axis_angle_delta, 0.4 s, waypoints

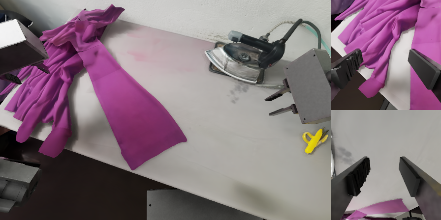R 444 -169 81, 5 22 -97, -100 -2 -5, 42. L 513 523 175, 31 14 -94, 43 -90 1, 68. Camera 239 182 551, 39 -3 -92, -3 -100 2

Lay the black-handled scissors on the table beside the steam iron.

right position: 10.7 -12.1 0.1; rotation: -0.15 0.43 -0.89 6.9
left position: 0.0 0.0 0.0; rotation: -0.14 0.68 -0.72 0.1; gripper: 6.8
